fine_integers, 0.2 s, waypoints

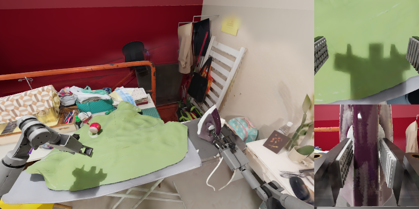R 645 -331 110, 88 38 28, 40 -92 0, 30. L 500 349 134, 36 -8 -93, -19 -98 1, 79. Base. Camera 55 -2 724, 82 0 -58, -1 -100 -1
64519,-33053,10978,-16754,-3513,-22340,2959,50020,34893,13391,30299,-2944,5846,7865,0,0,0

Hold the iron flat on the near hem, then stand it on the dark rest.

64399,-33023,10333,-16697,-3382,-22378,0,50011,34901,13391,30297,-2930,5847,8056,1,-1,6
